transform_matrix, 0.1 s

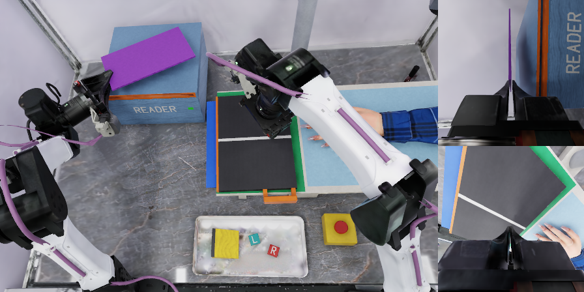R 350 -30 181, 24 16 -96, 60 -80 2, 0. L 494 373 203, 68 -73 -3, -8 -3 -100, 4. Camera -4 4 835, 43 11 -89, 6 -99 -10
right matrix: 0.764 0.599 0.240 0.350 0.578 -0.800 0.159 -0.030 0.287 0.017 -0.958 0.181; gripper: 0.000
left matrix: -0.728 -0.078 0.681 0.494 -0.681 -0.032 -0.732 0.373 0.079 -0.996 -0.030 0.203; gripper: 0.004

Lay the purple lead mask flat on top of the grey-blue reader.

right matrix: 0.766 0.614 0.192 0.344 0.597 -0.790 0.144 -0.035 0.240 0.004 -0.971 0.179
left matrix: -0.700 -0.004 0.715 0.511 -0.715 0.006 -0.700 0.407 -0.002 -1.000 -0.008 0.220; gripper: 0.000
